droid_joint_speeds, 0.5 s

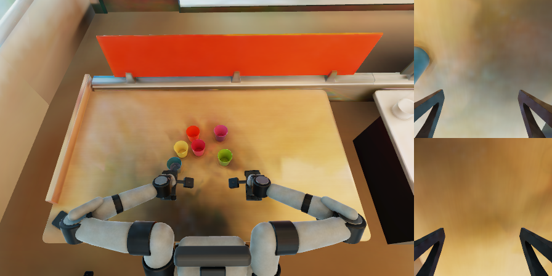R joints -55 74 -75 -142 -7 59 -59, 301 -187 126, -1 -2 -100, 100 -1 -1, 89. L joints -55 73 -75 -142 -7 59 -58, 303 186 128, 1 1 -100, -100 -1 -1, 89. Camera -25 11 1219, 48 1 -88, 0 -100 -1

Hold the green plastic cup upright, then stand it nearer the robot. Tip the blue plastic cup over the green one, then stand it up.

[0.30, 0.19, 0.43, 0.17, 0.62, -0.54, 0.34, 0.01, 0.29, 0.43, 0.38, 0.12, 0.66, -0.71, 0.38, 0.00]
